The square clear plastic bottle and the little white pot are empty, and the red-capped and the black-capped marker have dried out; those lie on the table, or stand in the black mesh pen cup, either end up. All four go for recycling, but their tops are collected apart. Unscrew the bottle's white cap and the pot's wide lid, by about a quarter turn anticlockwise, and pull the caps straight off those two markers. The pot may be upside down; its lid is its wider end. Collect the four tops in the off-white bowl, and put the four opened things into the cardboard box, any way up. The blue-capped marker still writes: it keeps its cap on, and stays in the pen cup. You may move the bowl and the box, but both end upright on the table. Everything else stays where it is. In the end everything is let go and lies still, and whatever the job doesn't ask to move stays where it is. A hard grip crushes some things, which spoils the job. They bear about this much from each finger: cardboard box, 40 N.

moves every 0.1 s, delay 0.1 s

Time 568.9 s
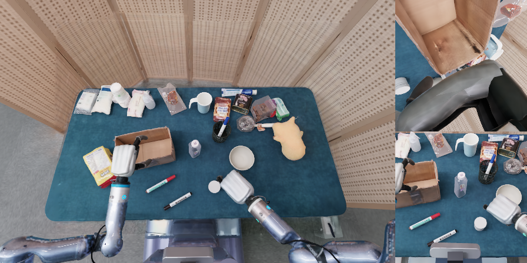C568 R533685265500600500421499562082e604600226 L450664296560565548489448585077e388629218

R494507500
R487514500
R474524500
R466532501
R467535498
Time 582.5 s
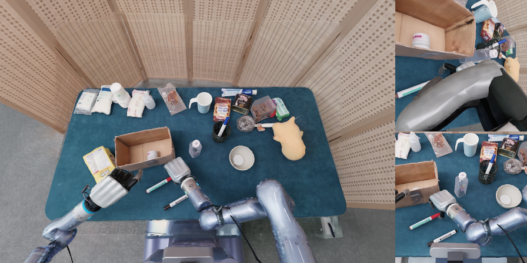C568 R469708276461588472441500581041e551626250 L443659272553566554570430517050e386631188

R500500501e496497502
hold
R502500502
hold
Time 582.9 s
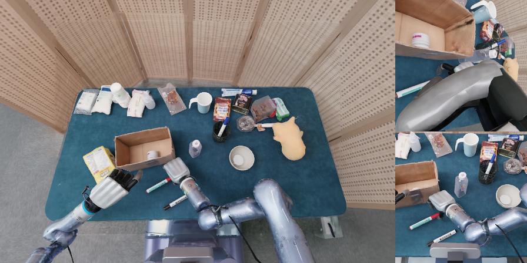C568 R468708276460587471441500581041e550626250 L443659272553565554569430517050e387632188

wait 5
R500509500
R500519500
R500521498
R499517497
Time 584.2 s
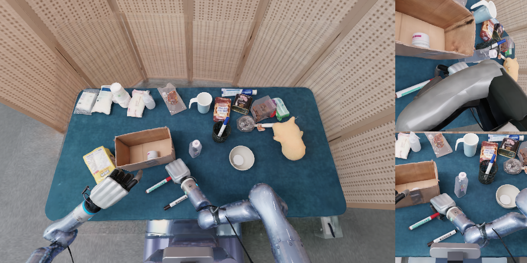C568 R469716276460587472442500581015e548630248 L443659272553565554569430517050e387632187

R500502499500499500489
R501502499
R501502499
R501502499
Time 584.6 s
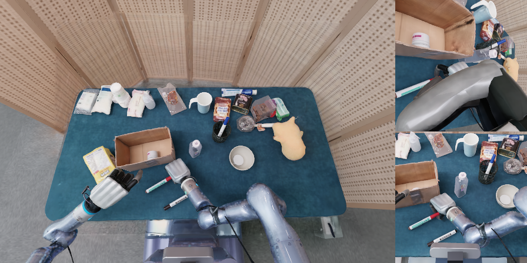C568 R468716276460587472441499581015e547629248 L443659272553565554569430517050e387632187

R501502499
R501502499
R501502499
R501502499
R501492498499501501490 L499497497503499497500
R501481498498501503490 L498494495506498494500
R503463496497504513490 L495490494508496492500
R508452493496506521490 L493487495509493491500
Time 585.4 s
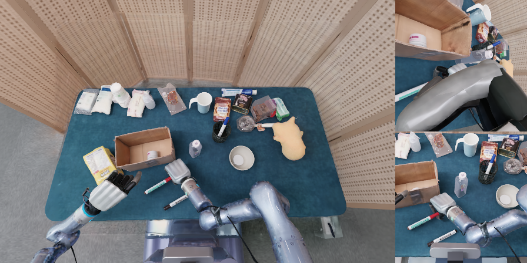C568 R468710275456585470442498582016e551627249 L443658270554560559566426514050e389634187

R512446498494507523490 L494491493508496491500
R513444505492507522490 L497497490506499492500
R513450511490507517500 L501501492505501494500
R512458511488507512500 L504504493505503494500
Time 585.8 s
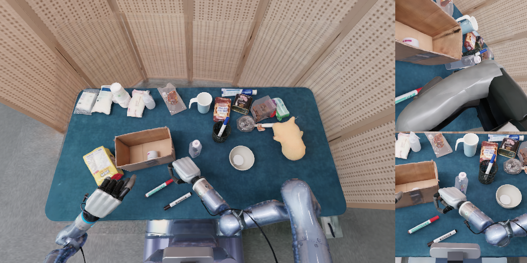C568 R472689274429563468452491587000e567622249 L441655267557548567557418509050e394640187

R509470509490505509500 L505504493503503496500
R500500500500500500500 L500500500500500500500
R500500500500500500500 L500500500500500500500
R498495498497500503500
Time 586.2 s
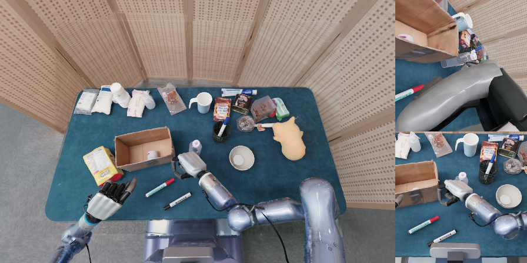C568 R475681277423555466457495590000e574617249 L442657265560544567555416506050e396642190

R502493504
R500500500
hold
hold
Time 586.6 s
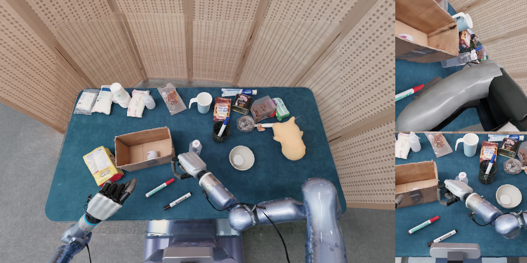C568 R475680277422553466457496590000e574617249 L442657265561543567554416505050e397643190

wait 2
R500512497502500498500 L507498495501501500500
R499525493504500497500 L514496490503502500500
R499542488505497492538 L515497489503502500500
R498552488506495488538 L512498491502502500500
R494550494503493487525 L507499495
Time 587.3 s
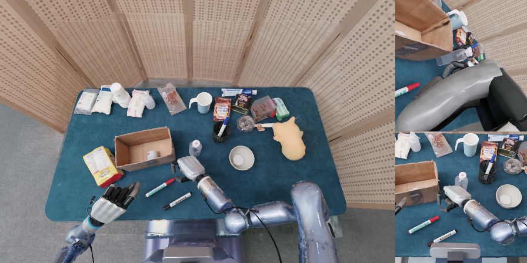C568 R475692275428561468455494589020e570623247 L446655262562541567554416501050e397643189

R489544500500492488507 L503500498
R490531502499495492500
R491521496499498496500
R494511495
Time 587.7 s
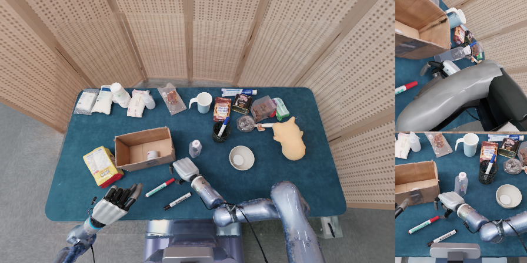C568 R472708275439570464448499586032e561627248 L447655261563540567554416500050e397643189

R498504497
hold
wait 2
R497507499500499500500
R493514498
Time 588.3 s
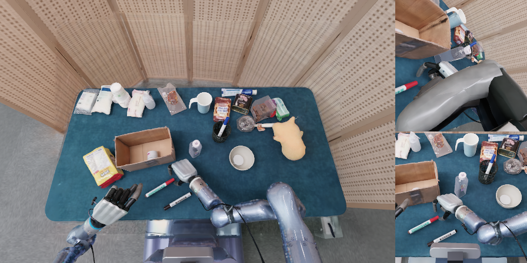C568 R471710274440571463448500586032e559629247 L448655261563541567554416500050e397643188

R492516493
R492515490
R496510493500500500465
R498504496500500500465
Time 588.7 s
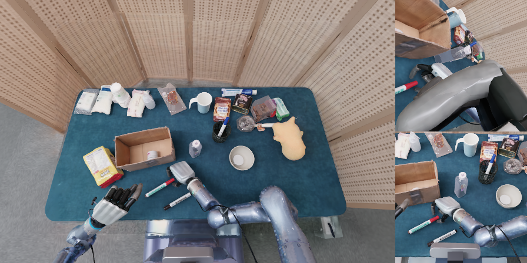C568 R468715272440571463447500585024e556633245 L448655261563541567554416500050e397643188

R500502500500500500489
R500503500500500500489
R500503500500500500489
R501503499e496498502
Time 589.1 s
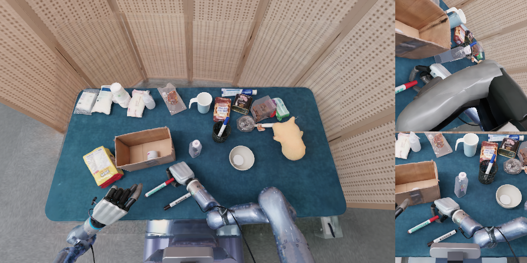C568 R467716272440571463447499585016e555634244 L448655261563541567554416500050e397643188

R502503498e497497503
R502503498
R502503498
R502503498
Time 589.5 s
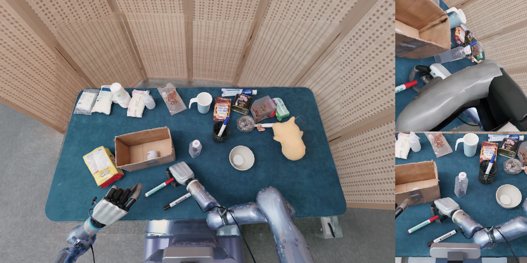C568 R467716272439571464448499585016e555633245 L448655261563541567554416500050e397643188

R502503498
R502503498
R506493501498501501490
R511483504497502503490
R517465505495506511490
R520452503492510518490
R523446502490512521490 L501499498
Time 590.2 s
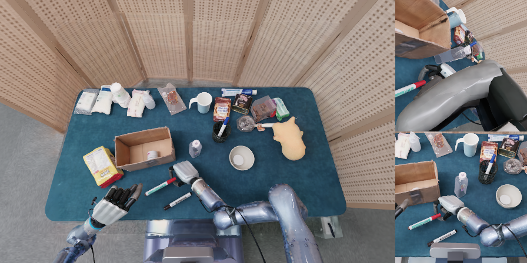C568 R472706272430561462452499588016e564629246 L448655261563541567554416500050e397643188

R523444501490512521490 L502499495
R519449501491511519490 L500500497
R515454501491509517490 L498500500
R510466501494506512490 L500501501
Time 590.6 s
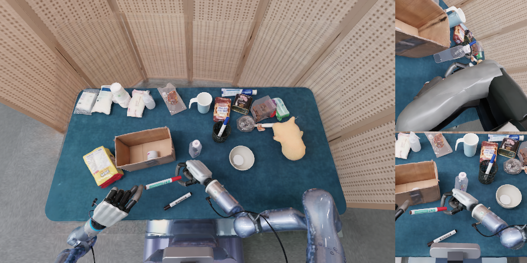C568 R479685272411532468467502594016e580625242 L448655260563541567554416500050e398643187

R507477501497504507490 L503501500
R503489500498502503490 L503501500
R501496501 Le497498503
Le497498504
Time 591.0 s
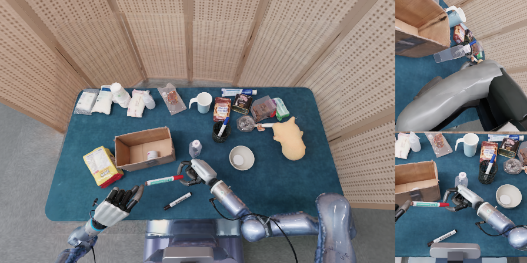C568 R481677272407522471471503596016e585622239 L449655260562541567554416500050e398643187

hold
hold
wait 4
L509507505
L518514511
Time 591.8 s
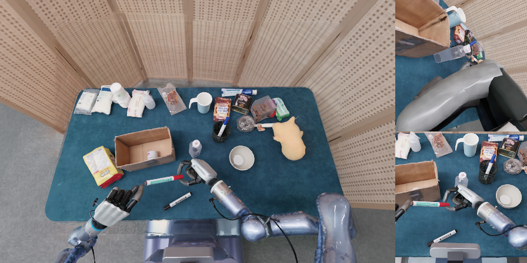C568 R481677272407522471471504596015e585622239 L449656261562541567554416500050e398643189

L521516512
L519514511
L511508506500499499460
L504503502500499499460
